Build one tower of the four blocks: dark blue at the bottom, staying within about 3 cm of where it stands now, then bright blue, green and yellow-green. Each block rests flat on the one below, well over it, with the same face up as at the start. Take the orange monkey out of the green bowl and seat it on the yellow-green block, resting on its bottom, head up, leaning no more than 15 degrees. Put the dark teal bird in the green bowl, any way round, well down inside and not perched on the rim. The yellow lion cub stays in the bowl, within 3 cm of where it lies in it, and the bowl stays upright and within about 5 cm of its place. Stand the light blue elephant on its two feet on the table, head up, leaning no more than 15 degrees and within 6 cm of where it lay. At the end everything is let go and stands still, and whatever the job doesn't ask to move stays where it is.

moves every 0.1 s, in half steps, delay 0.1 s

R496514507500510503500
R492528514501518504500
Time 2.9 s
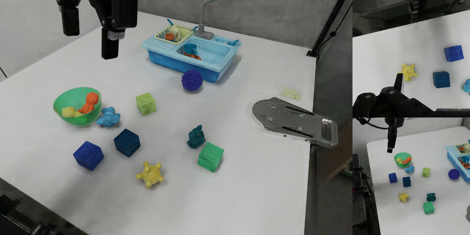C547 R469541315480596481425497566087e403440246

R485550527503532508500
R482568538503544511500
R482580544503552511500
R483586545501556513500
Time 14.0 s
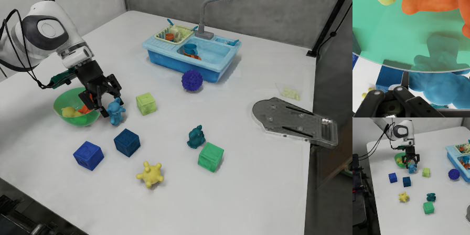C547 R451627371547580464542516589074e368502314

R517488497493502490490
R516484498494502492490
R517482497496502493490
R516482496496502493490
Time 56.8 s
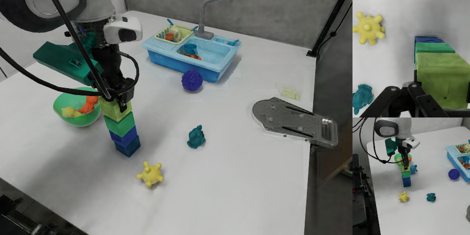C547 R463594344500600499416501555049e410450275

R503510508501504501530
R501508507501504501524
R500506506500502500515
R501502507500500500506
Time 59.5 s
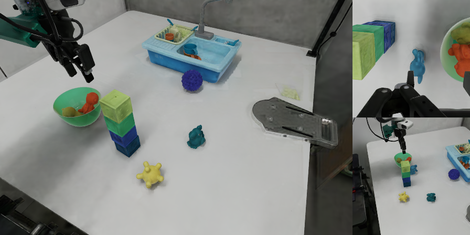C547 R437588364512599502414509550063e401449277

R449554557501492484500
R451558558501492484500
R455562557501492484500
R459566555501492484500
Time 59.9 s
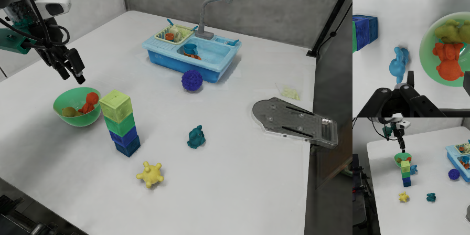C547 R426596372518598502413514548063e397454286

R478548543501492487500
R488548538501492487500
R496544533501494487500
R499542530504494487500
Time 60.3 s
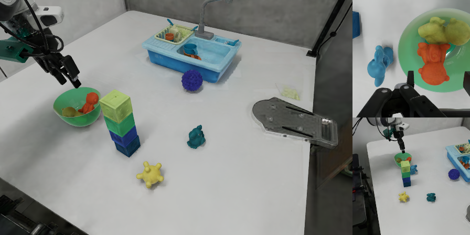C547 R420604378521598502413518546063e393460293

R500532525503494489500
R506530520501494490500
R509526517503494491500
R513524515503494491500
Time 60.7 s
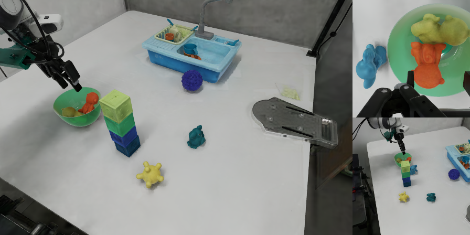C547 R419609380523597503413519546063e391463297

R514522511503494491500
R513520510503494491500
R511518511501496493500
R510516510501496493500
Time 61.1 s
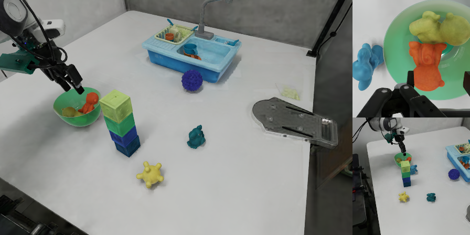C547 R419613381524597503413520545063e391466300

R510514510501496493500
R509508508501494493500
R510504507503494494500
R510498507503494494500
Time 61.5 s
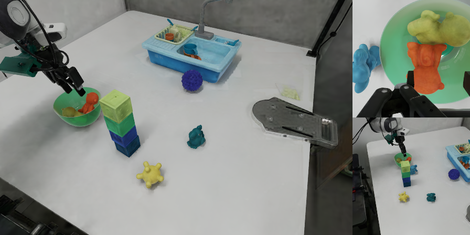C547 R419615381524597503413520545063e391468301

R510496504503496494500
R511496503501496493500
R511496503501496493500
R509496503501496496500
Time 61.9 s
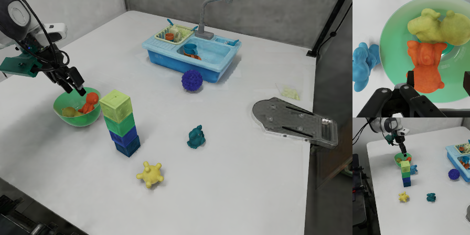C547 R420615382526597504413522544063e390468301

R504498501
hold
hold
hold
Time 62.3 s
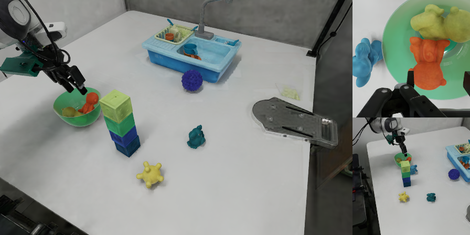C547 R421615382527596504413522543063e390468301

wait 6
R506516491501506501500
R511534486501512501500
R517552486501512501500
R520564491501510501500
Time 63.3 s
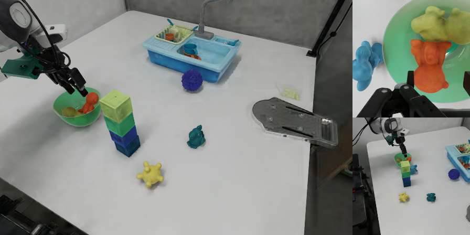C547 R421617381527596504414522546063e390469302

R518568498501506501500
R520570506
R518562513
R520558517
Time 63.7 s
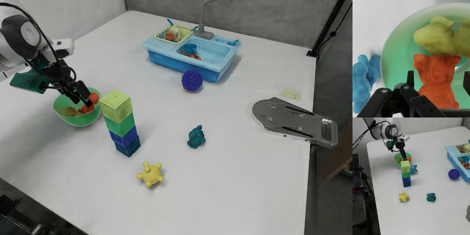C547 R424627379527596504415522548063e390475306

R516540518
R511524517
R507510516
R503504514
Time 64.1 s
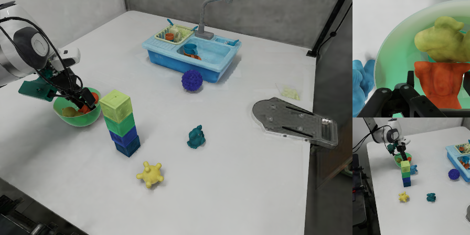C547 R425632379528596504415522548063e390479309

R501502513
R501502510
R501504507500504503460
R499504504500502503460
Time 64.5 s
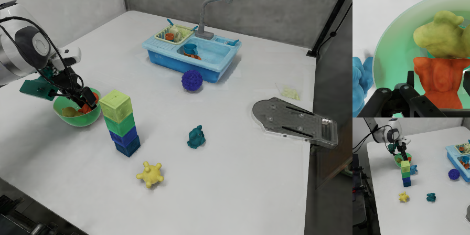C547 R426631381527596505415522549062e391480309

R499504501497500503460
R497504500497500503460
R499502496499498501460
R499502496497498500460
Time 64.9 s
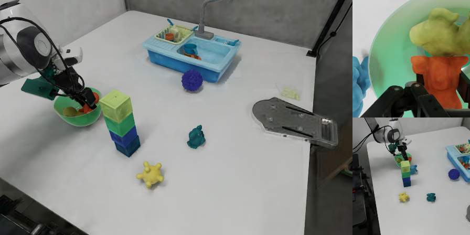C547 R426632382526596505416520550044e391480310

R497502494497498500460
R497502494
R497502494
R497502494
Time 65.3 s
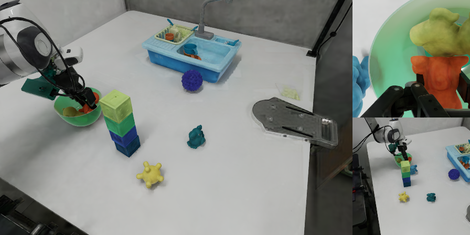C547 R426632382526596505415520549044e391480310

R499502496
R499486496
R499470496
R499442496
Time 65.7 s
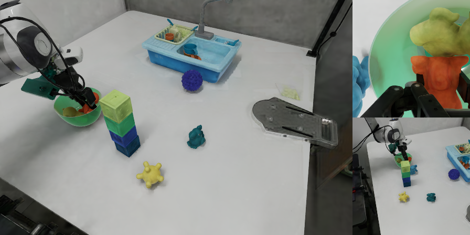C547 R426632381526596504415521549044e392479309

R499414496
R500380497
R500358494
R500356486506510494490
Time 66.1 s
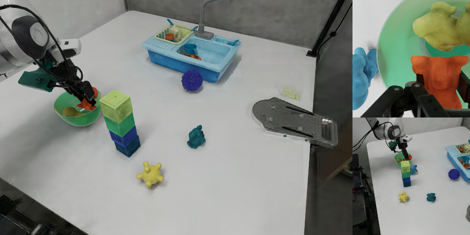C547 R426622383527596503415522549044e391474306

R500364480508520486490
R505382472511532477490
R507396467514540472490
R513406465515544467490
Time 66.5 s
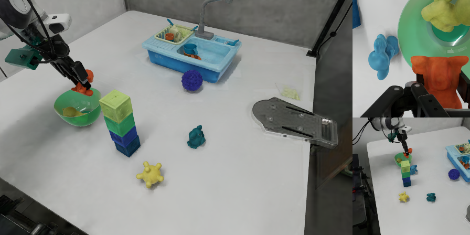C547 R427606382534594503423526559044e387465298

R522410463518546467490
R531412460520548466490
R538414459520548466490
R542418454520546466490
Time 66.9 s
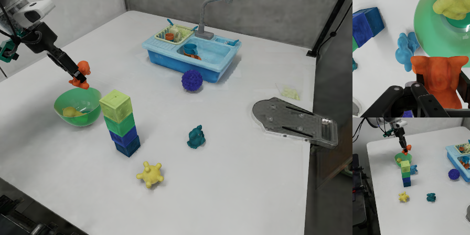C547 R430597378549587498443533576044e379462294

R542420454521546467490
R545426452522546466490
R545428452522546466490
R546434450522544466490
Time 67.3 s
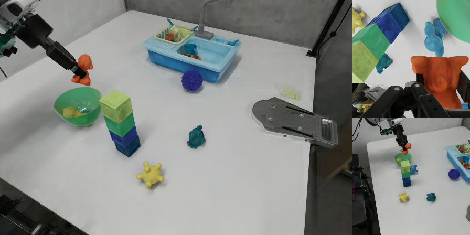C547 R436589372561578491468535588044e373461291

R546436450522544466490
R549442450522544466490
R553446452522544466490
R556452454522542463490
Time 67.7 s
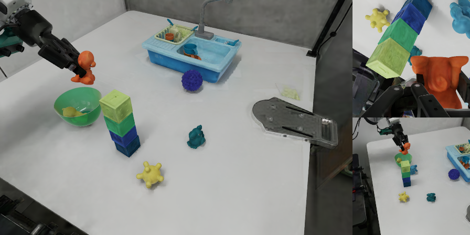C547 R442582364569570481495532595044e370460289

R559454454521542462490
R559458457521542462490
R559460460521542459490
R559462463522542460490
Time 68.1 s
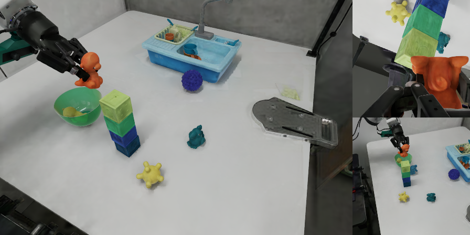C547 R450579354574560469520525595044e367462290

R558466464522542460490
R541472481518530470490
R538476484517528472490
R535480487517526474490
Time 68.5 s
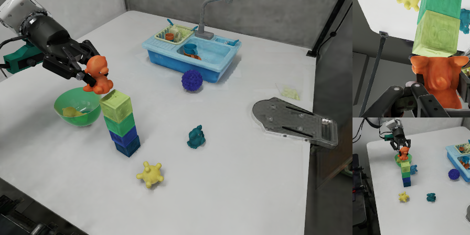C547 R456577348575551459539516591044e365466293

R535480487517526474490
R530482496515520479490
R525488500514516483490
R523492503513512487490
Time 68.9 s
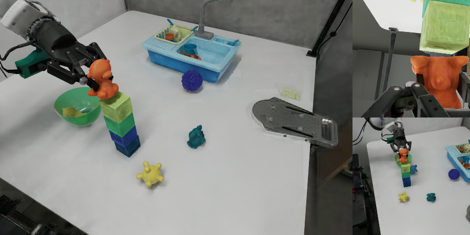C547 R459577344575546452550509586044e363470296

R523494503511510489490
R523494503511508489490
R521494504511508489490
R518494504513508490490
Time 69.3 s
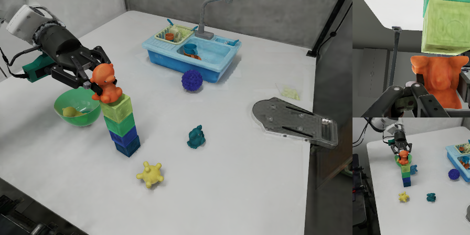C547 R462579342574544450553506584044e363473298

R517494506511508491490
R514492511510506493490
R511488514511504494490
R509486517511502494490
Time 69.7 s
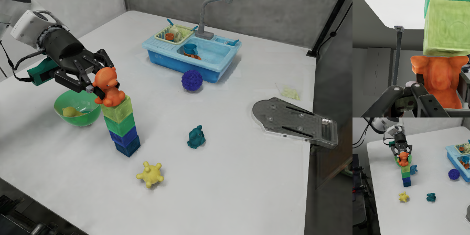C547 R463580341574543448555505583044e363474299

R507486516510502496490
R506484514510502496490
R506486514510502496490
R506486514508502497490
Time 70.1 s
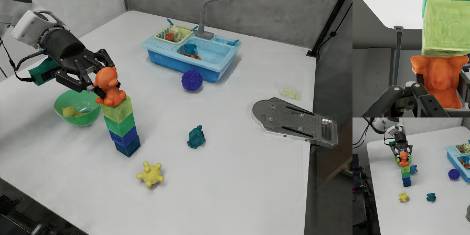C547 R463580342574543449556503583044e363475299

R506488508506500497490
R504490504
R501494499
hold
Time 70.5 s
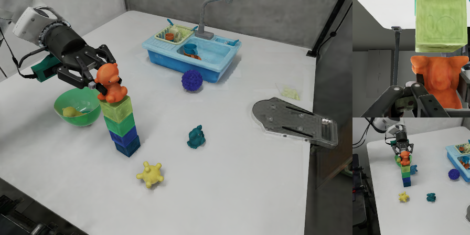C547 R464578343574543449557500582044e363474299

hold
hold
hold
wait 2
R497502497
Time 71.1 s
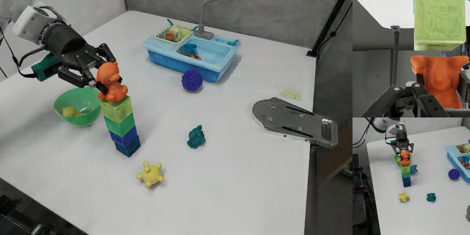C547 R464578344575543449556500583044e363474299

R497502497
R497504497
R497504500
hold
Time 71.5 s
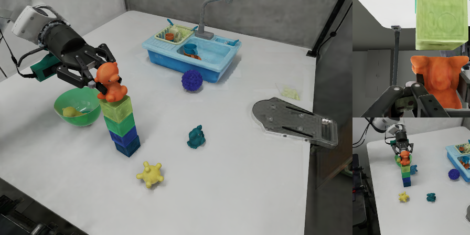C547 R464578343575543449556500583044e363474299

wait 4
R500512503501502501490
R499524504
R501524504
R503520503
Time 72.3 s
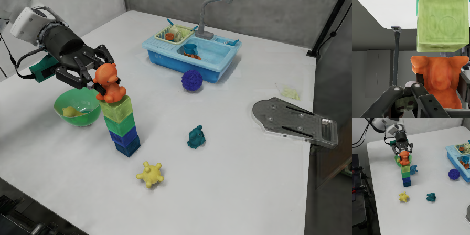C547 R463579343575544450556500583044e363474299

R506514503
R509512503
R509512503501504499540
R509512503501504499540
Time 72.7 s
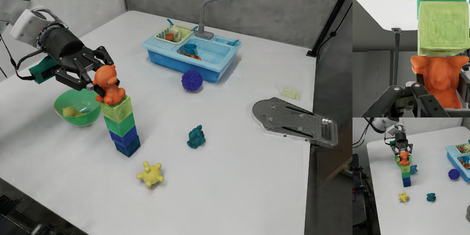C547 R463580343574544450556500583044e363474299

R507510504500504500540
R504508504500502500534
R501506507500502500525
R499504507500500500516
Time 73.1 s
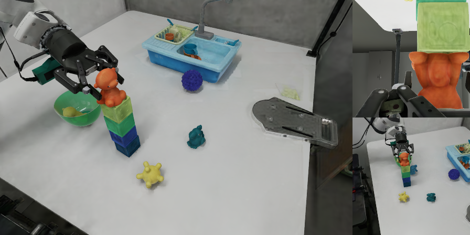C547 R464581343574544449557499582073e364475300

R499502504500500500507
hold
hold
hold
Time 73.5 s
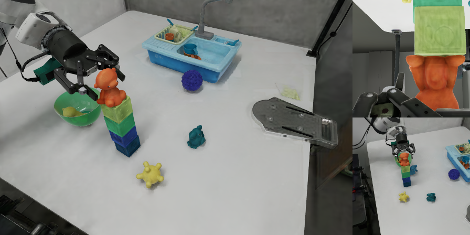C547 R464581344574544449557499582085e363476300

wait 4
R487488507
R473482516
R454470530
R435458537
R427454546494492511500
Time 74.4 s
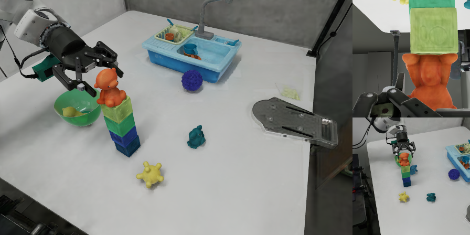C547 R460579348574544450557498582085e363475300

R427454551489482523500
R449464557487474533500
R472470562485470538500
R503484562485468541492
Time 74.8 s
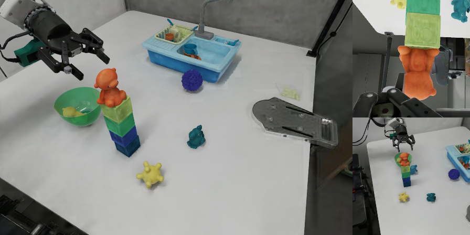C547 R453575356575549455548507587085e362473298

R527500566486464543492
R550514561486462543494
R561522555486462543500
R565528545485460541500
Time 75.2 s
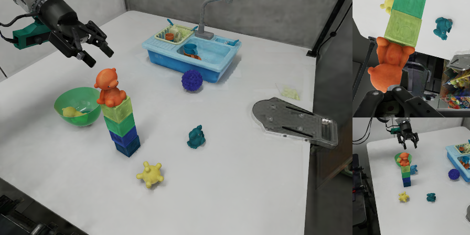C547 R458576367569563464527524593076e371469298

R565530539485460541500
R564534532485460541500
R561536526486460543500
R560538519488460544500
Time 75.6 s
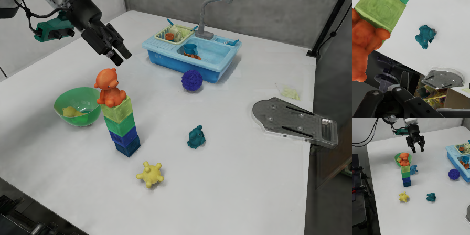C547 R471580372562573471503534594076e383468301

R558540515488460544500
R559542508486460543500
R558544504486460543500
R557546500485460544500
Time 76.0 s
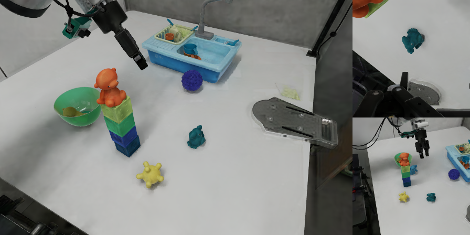C547 R481585373552582476480538590076e394469301

R555548498485460544500
R557550497486460543500
R558554495486460543500
R558560490485460541500
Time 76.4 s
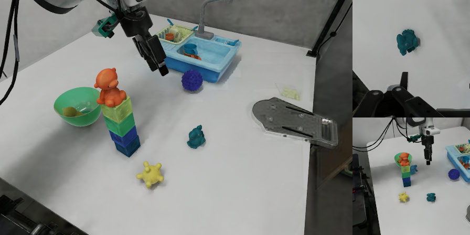C547 R493590371535591480452536580076e409471301

R558566487482462541500
R555570481480462540500
R554572480479462541500
R551574477480462543500
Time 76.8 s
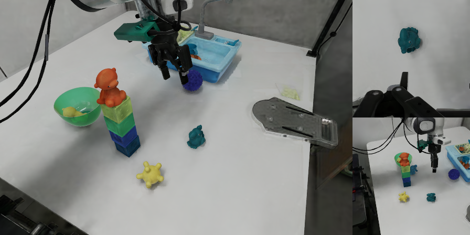C547 R502595368523595479434531568076e421475300

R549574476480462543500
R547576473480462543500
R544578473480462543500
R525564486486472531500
